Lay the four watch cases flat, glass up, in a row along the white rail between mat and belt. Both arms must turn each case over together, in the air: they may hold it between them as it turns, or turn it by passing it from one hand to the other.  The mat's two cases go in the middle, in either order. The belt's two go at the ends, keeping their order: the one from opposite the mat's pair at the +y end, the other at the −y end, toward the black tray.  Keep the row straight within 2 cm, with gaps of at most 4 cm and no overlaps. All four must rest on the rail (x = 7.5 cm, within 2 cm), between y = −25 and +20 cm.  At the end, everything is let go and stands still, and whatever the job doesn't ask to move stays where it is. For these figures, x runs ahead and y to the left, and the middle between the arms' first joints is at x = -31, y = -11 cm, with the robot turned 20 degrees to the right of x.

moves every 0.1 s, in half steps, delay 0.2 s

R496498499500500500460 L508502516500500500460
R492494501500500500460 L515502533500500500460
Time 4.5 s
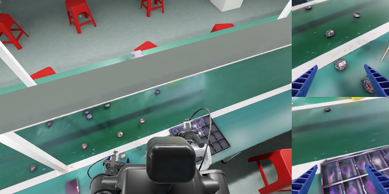C556 R561796387485558580598502517097e576760268 L455798337510559580599500487097e444736220

R485492501499500503472e528496507 L524502551500500500472
R484492501499500504491e539494510 L527504560498502501491
R487492500 L531502565e492558564
R486492503499498503500 L531502565498502501500e484554569
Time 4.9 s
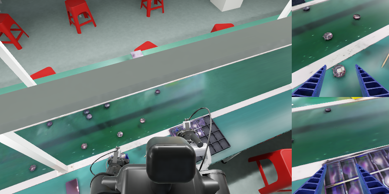C556 R560795387484559580599503517063e578760269 L459799345510560579599500487063e445742226

R488492502498500505500e532494514 L532504563496502501500
R488490502498500507500e541492515 L531502565496502501500
R487492500498498505500 L530502564496502499500e482542584
R484490501496498508500 L528502564494502500500e470536591
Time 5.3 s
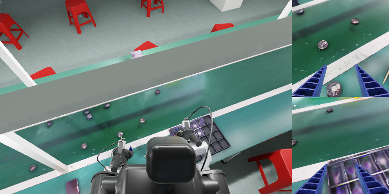C556 R557794388483559579598507517062e583759271 L465800358511562578599500486063e445753240

R487492500496498508500 L528504564492504503500
R491490503496500508500e527492516 L531502565494504502500
R492492501495500510500e529490517 L530502564494502502500e486518596
R485492501495498510500 L528504564492502503500e476510603
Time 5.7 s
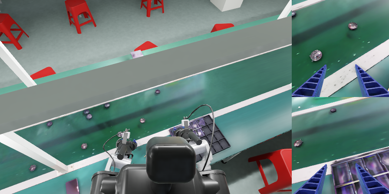C556 R555793388479560577598513517062e586759273 L471801370512566574599500485063e443759258

R490494501495500510500 L528504564491504505500
R492492503495500510500 L528504564491504503500
R494494500493500511500 L528504564492504501500e495492597
R492494503495500510500 L526506563492502501500e489484597
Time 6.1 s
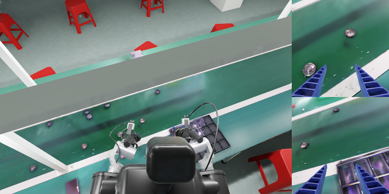C556 R552791387473561574596522517062e589758276 L477802383512571569599501483063e442761277

R492494503495500510500e515494514 L526508563491504503500
R492494501495500510500e515494514 L528508562491504503500
R490494501494500508500 L526508563492502503500
R489496499492500509500 L526510563492502503500e510464585
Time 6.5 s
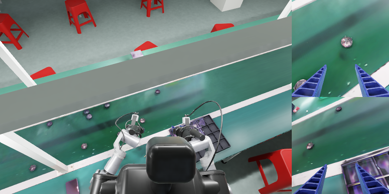C556 R550790388468562572594530517062e591757278 L482803396512575564598500481063e443757296

R490494501495500510500 L526510559490502501500e506458585
R492494503495500510500 L519510555491502505500
R492494503493500511500 L518512547492502503500
R492494503495500510500 L519514538492504501500
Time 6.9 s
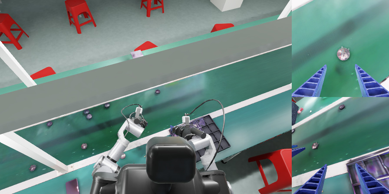C556 R547789387463562569591537516062e591757280 L487806407512580559598501480063e446751311

R492494503495500510500 L511516532492502501500e513462550
R492494501495500510500 L509516526492500503500e512460547
R492494503496500508500 L501518516493502504500
R492496501496500506500 L503518508492502503500
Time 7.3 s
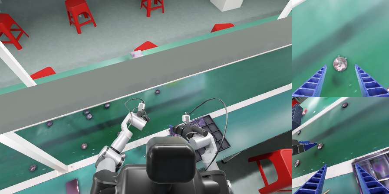C556 R544787388457562566588545514062e592756283 L490809414512583554598500478063e451744320

R490494501496500506500 L501518504494502502500
R490492501496500508500 L501516502496502501500
R490492501496500508500 L500514500
R490494501 L502512499496500499500e499484515
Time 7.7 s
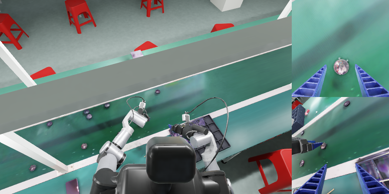C556 R542786388454561565586549514062e591756284 L490813415512585551597500477063e453741324

R494496502 L504506501e494484515
R494496500499500503500 L495506504
R489496499 L498510501
R490496501 L498508501
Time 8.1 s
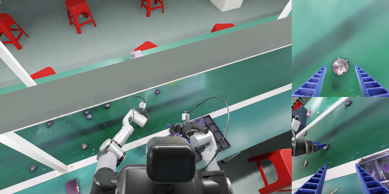C556 R541785388454561564585551513062e591756285 L491815415512586549597500477063e453739326

R489496499 L502508499
R489494499 L503510501
R489494499 L502508499e499488509
R494496500 L502504499e495488510
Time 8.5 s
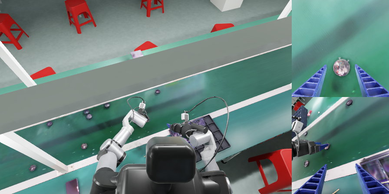C556 R540785388454561564585551512062e590756286 L490816415512586549597500477063e453739326

R496498499e509496501 L497500503
Re509496501
hold
hold
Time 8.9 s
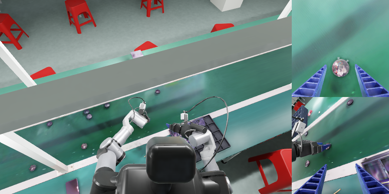C556 R539784388453561564585551512062e591756286 L491817415512586549597500477063e453738327

hold
hold
hold
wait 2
L499504498
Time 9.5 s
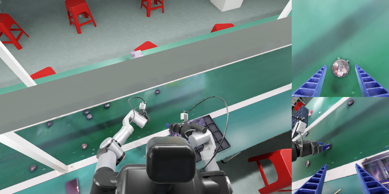C556 R539784388453561564585551513062e591756286 L491817415512586549597500477063e453738327

L499508498498496501500
L499512496498490501500
L501512497500488500500
L502512495500486500500
L502514495500484500500
L502514493498486501500
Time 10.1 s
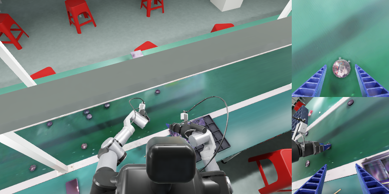C556 R539784388453561564585551513062e591756286 L490819415508586550599499486063e455738327

L501512496499486503500e511490509
L501506497501492502500e505490509
L500506500501498502500
L497510499
